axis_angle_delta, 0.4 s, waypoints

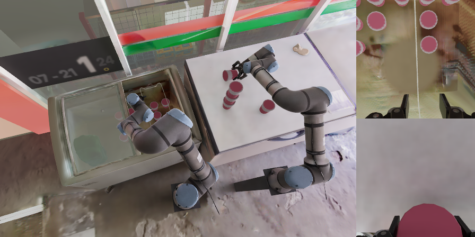R 793 -189 611, -12 70 -70, -99 -16 1, 70. L 591 509 517, 2 -11 -99, 14 -98 11, 44. Camera 3 350 1839, 38 -6 -92, -15 -99 0

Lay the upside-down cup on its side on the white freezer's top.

right position: 0.0 0.0 0.0; rotation: 0.98 0.17 -0.04 0.1; gripper: 3.0
left position: 9.2 -15.6 -9.6; rotation: -0.42 0.90 -0.08 11.1; gripper: 4.4
